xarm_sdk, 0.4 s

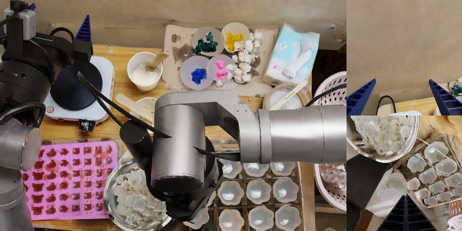R 218 -68 161, -21 -12 -97, 82 -56 -10, 3. L 539 219 268, 95 -15 -28, -16 -99 -1, 103. Camera 182 -14 946, 25 2 -97, 6 -100 0
right.set_servo_cartesian([217.9, -67.8, 160.8, -173.9, 12.6, 57.3])
right.set_gripper_position(25)
left.set_servo_cartesian([538.9, 219.0, 267.5, -178.7, -73.7, -10.2])
left.set_gripper_position(850)

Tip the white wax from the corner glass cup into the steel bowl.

right.set_servo_cartesian([232.7, -33.1, 164.6, -175.1, 3.9, 62.8])
right.set_gripper_position(0)
